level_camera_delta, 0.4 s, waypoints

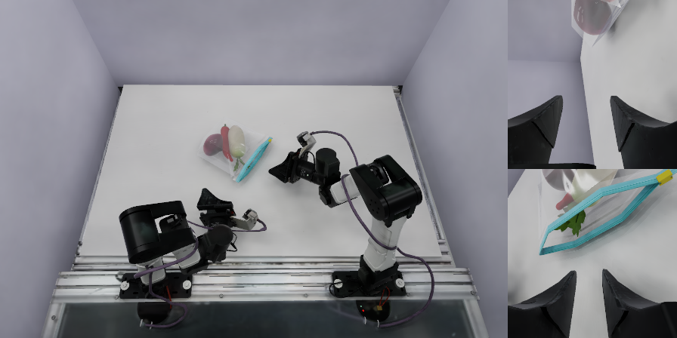R 72 906 528, -80 25 54, 58 56 60, 29. L -133 882 413, 2 13 99, 19 97 -13, 54. Camera 967, 0 86 50, 100 0 0

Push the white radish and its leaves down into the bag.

R465505498538503473501 L500501500500500500501
